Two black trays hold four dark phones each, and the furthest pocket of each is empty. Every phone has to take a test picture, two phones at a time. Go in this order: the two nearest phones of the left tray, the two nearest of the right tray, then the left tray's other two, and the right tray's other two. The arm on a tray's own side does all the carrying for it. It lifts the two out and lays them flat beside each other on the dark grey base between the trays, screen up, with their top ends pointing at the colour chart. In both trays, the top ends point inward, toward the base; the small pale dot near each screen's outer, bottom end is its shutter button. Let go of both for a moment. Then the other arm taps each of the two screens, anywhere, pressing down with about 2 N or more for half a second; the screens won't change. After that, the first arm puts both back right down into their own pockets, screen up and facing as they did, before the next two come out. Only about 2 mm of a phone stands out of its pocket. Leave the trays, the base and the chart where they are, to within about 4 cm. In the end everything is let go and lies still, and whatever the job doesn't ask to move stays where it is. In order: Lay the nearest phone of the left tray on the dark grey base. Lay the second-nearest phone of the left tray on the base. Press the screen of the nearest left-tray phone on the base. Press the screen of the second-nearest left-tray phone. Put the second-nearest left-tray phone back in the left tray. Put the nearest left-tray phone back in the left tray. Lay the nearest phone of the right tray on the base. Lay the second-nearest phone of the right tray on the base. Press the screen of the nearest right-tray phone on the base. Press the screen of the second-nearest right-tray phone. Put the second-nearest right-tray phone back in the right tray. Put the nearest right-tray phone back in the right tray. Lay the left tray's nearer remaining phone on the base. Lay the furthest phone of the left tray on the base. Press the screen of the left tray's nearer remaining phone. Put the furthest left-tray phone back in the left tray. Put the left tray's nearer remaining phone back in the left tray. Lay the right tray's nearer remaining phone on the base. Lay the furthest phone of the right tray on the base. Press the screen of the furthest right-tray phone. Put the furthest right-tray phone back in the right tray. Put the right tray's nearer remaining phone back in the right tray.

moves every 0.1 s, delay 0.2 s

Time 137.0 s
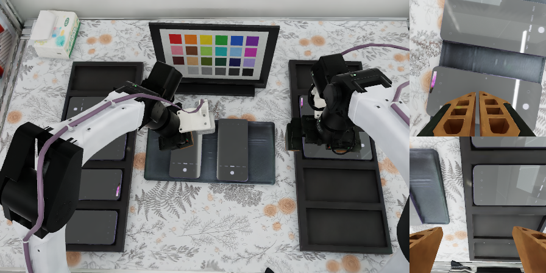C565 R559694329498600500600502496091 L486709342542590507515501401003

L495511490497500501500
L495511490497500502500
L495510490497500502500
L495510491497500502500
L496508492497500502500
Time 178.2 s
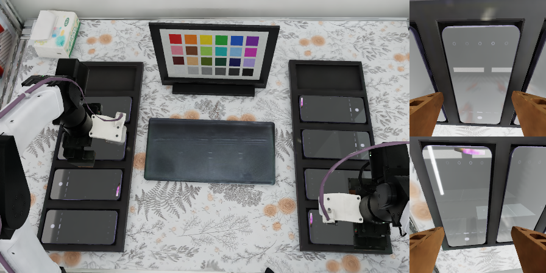C565 R578700295501600510504490599087 L427709340500600504500504400089

R500498473486500500500
R500500477488500500500
R500500482490500500500
R500500484491500500500
R500499487493500500500
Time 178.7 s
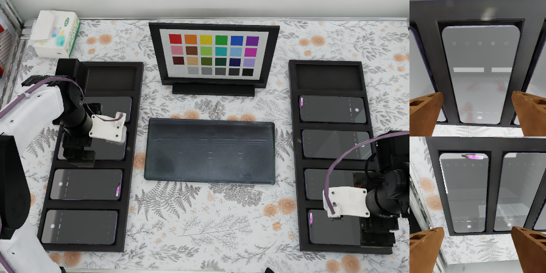C565 R578696293501600504504496600087 L427709340500600503500503400089

R500498491495500500500
R500497495
R500498498
hold
hold
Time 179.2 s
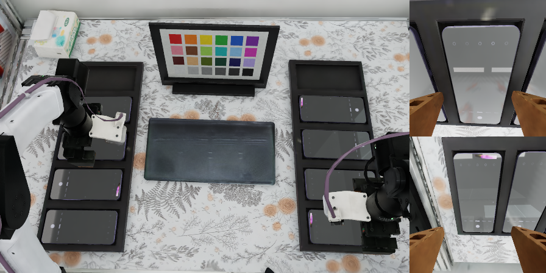C565 R578696289501600497504503600087 L427709340500600503500503400089

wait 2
L500502500
L500504499499501500500
L500505499
L500507498498501500500
L500509498
L500510497497500500500
L500512497496501500500
L500513496496501500500
L500515496495500500500
L500515496495501500500
L500515496495501500500
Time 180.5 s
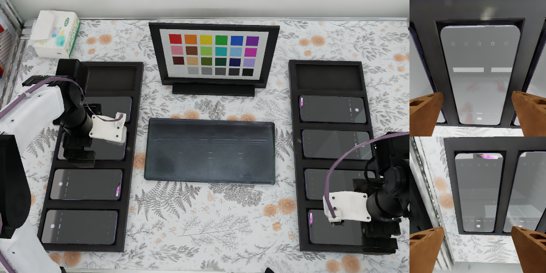C565 R578696289501600497504503600087 L427710340500600503500503400089

L500515496495501500500
L500514496495501500500
L500500500500500500500
hold
hold
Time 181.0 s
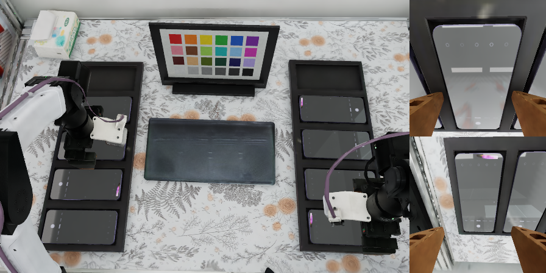C565 R578696289501600497504503600087 L427711339500600501500501400089

hold
L500501500500500500474
L500501500500500500474
L500501500500500500487
L500501501500500500489
L500501501500500500489
L500501501500500500489
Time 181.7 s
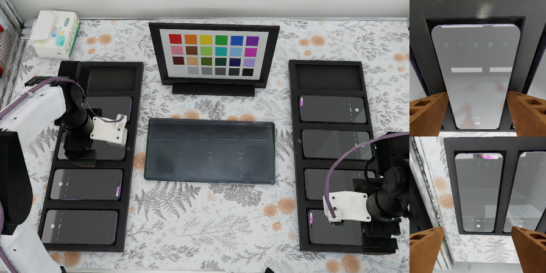C565 R578696289501600497504503600087 L427711339500600500500500400075

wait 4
L500492503503500500490
L500483506506500500490
L500477507508500500490
L500471508510500500490
L500467509511500500490
L500468508511500500490
L500474506509500500490
L500478505508500500490
L506484504506496500490
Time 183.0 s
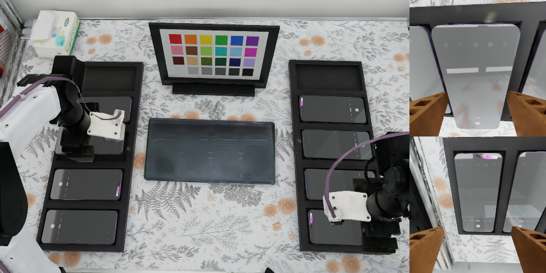C565 R578696289501600497504503600087 L427704341500600508500508400075

L513488503504493499490
L527490502503485499490
L539490502503480499490
L532490503503482499490
L531490504502478500490
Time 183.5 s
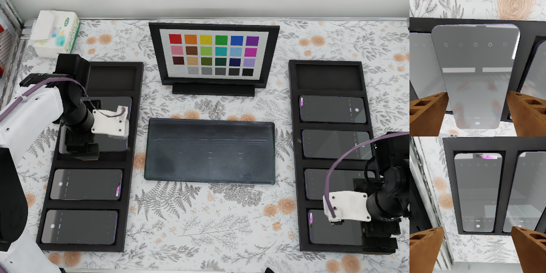C565 R578696289501600497504503600087 L434703341501600510509510401075

L530490505501475500490
L522492505501478501490
L530496502500478500490
L532499499498475501490
L524498501499479501490
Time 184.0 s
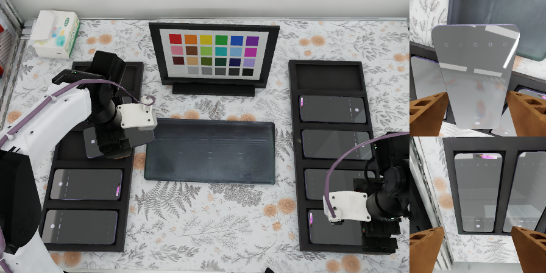C565 R578696289501600497504503600087 L447701341502599511530510405075

L529497502499478501490
L531497501499475501490
L524497502499479501490
L530498501499478501490
L532498499499475500490
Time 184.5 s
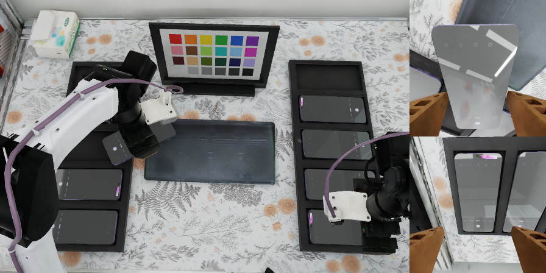C565 R578696289501600497504503600087 L461701341500600509552507415075

L525498501499479501490
L530498500499478501490
L532498499499476501490
L525498501499480501490
L530498499499479500490
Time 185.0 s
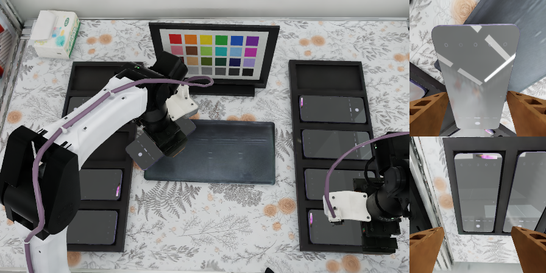C565 R578696289501600497504503600087 L473701340500600506571505430075

L532498498498476500490
L525498499499480501490
L531499497498479500490
L534500495497476500490
L527500498498480500490
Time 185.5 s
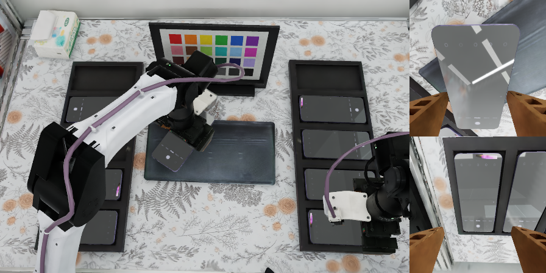C565 R578696289501600497504503600087 L485701340500600506585503448075

L531502496498479500490
L533502494497476500490
L527501496497480500490
L528504495497481500490
L524505492496481501490
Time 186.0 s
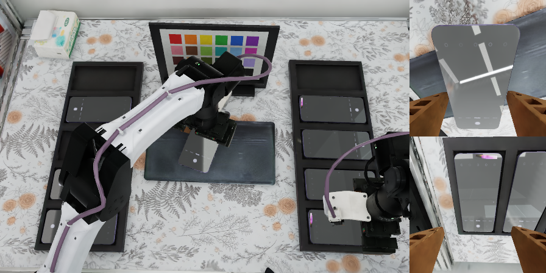C565 R578696289501600497504503600087 L499702341501600505595500470075

L524505495497482501490
L518505494497485501490
L513506492497488501490
L509507493498490501490
L508508495498491501490
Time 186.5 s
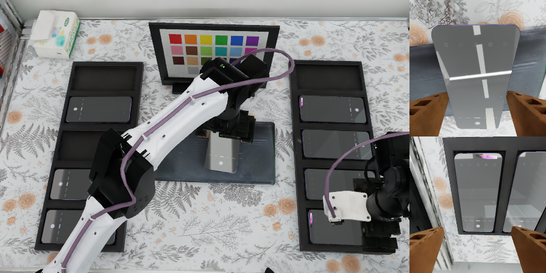C565 R578696289501600497504503600087 L508704340502600503599499488075

L509508496499493501490
L509506497499495501490
L506507497500497501490
L504507497
L501510497
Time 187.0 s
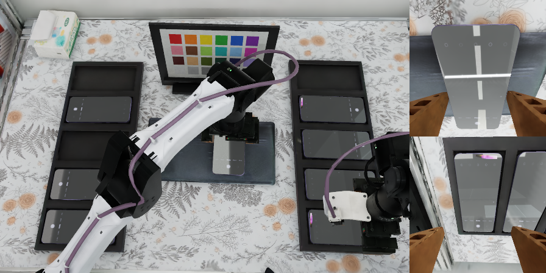C565 R578696289501600497504503600087 L511706339502600502600498496075

L501510497
L503507499
L505501502
L506500502
L505500502
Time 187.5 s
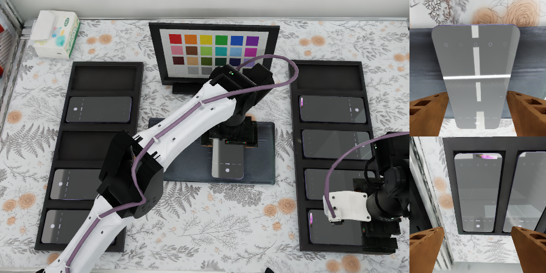C565 R578696289501600497504503600087 L510709338500600500600500497075

L505500502
L504500501
L503500500
L501500500
hold
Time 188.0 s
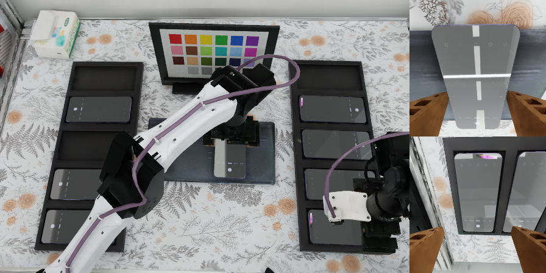C565 R578696289501600497504503600087 L511709338501600501600499497075

L499497502
L499497502
L499497501
L499497501
L499497501
L499497501
L499497501
L499497501
L499497501
L499497501
L499497501
L499497501
L499498501
L500498501
L500498501
L500497500
L499503500499500501490
L498509499498500502490
L498513498497500502490
L498517497497500503490
L498519496496500503490
L497521496496500504490
L497519497496500503490
L498516497497500503490
L498516497497500503517
L498516497497500503517
L497516498497500503513
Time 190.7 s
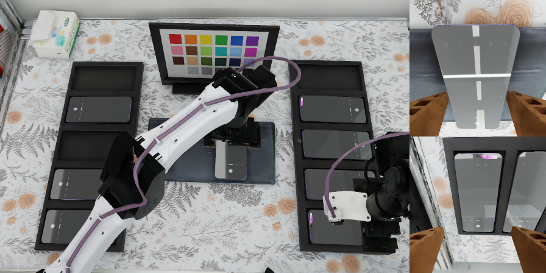C565 R578696289501600497504503600087 L511710338501600501600499497079

L497516498497500503500
L498516497497500503500
L498515497497500503500
L498506497498500502500
L499493499500500500500
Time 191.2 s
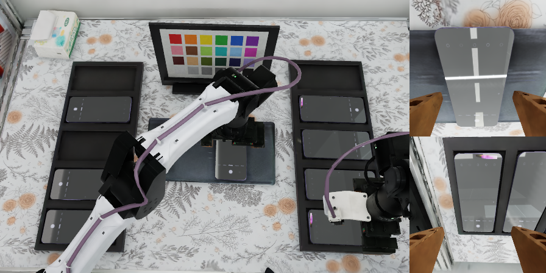C565 R578696289501600497504503600087 L512712338500600500600500497091

L501476502503500497500
L503466504505500495500
L503456504507500494500
L505445505508500492500
L497447505508504493500
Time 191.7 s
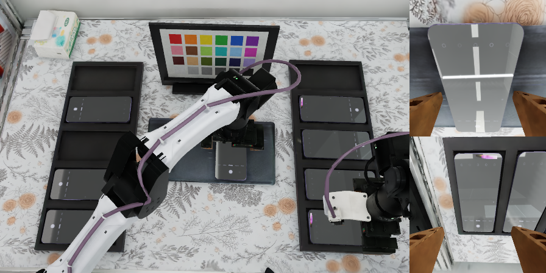C565 R578696289501600497504503600087 L511712338499600499600501497091

L488455506507507494500
L473468504505515496500
L462479508504520498500
L469484512505518497500
L471482516506521495500
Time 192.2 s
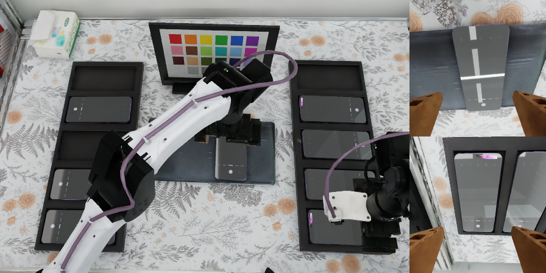C565 R578696289501600497504503600087 L505703337501600500599499488091

L471481514507525495500
L477480510507522495500
L473479513507523495500
L470480514507525495500
L475482511506522495500
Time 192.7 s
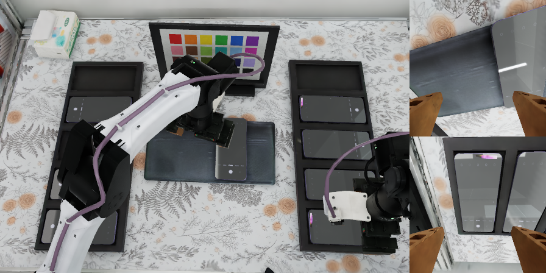C565 R578696289501600497504503600087 L491703341500600500594499467091

L471483512506523496500
L469483513506525496500
L475484509506522496500
L471483511506523496500
L468483512506525496500
